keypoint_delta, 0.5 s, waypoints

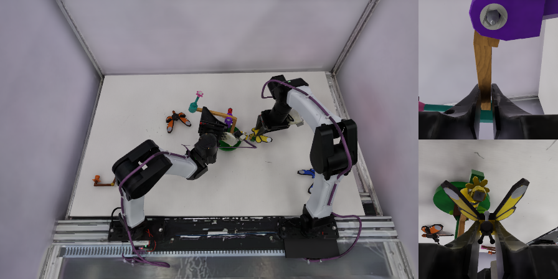R 169 856 498, -17 98 -4, 21 0 -98, 18. L -35 781 544, 15 2 99, -18 98 1, 12. Camera 968, -3 88 48, 100 3 0

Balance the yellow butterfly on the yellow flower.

R493513507503499485495499519 L500500500502489500498511500
